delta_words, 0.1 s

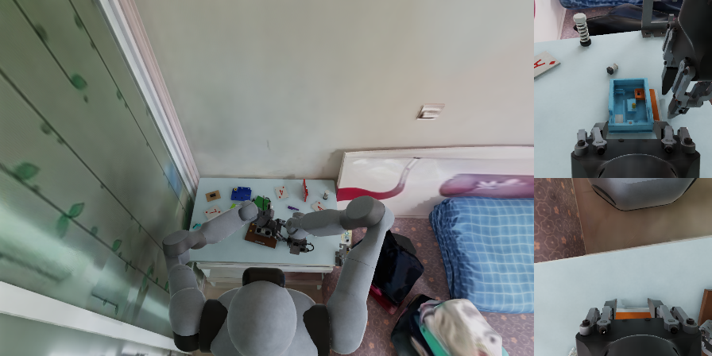R 122 1381 515, 2 100 7, -99 1 16, 45. L 94 1377 581, 70 71 -12, -18 0 -98, 63. Camera 1396, -1 83 56, 100 2 0

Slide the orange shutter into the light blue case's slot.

R right 2 up 1 away 5 tipaway 0 close 1 L right 0 close 14
